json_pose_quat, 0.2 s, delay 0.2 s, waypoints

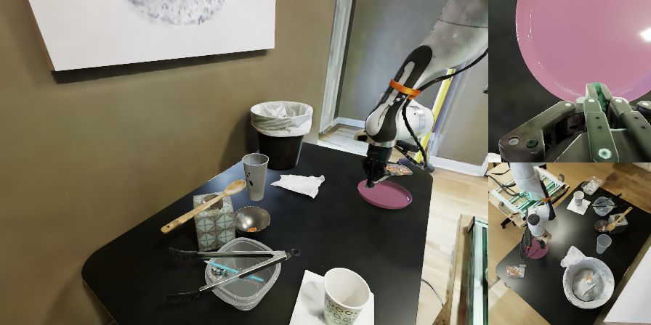R 375 -294 61, 0 0 -100, -79 61 0, 8. Camera 224 581 567, 60 -65 -47, -75 -66 -3
{"arm": {"position": [0.375, -0.294, 0.061], "rotation": [0.002, -0.443, 0.896, 0.001], "gripper": 0.008}}

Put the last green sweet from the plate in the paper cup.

{"arm": {"position": [0.366, -0.236, 0.074], "rotation": [0.002, -0.440, 0.898, 0.003]}}
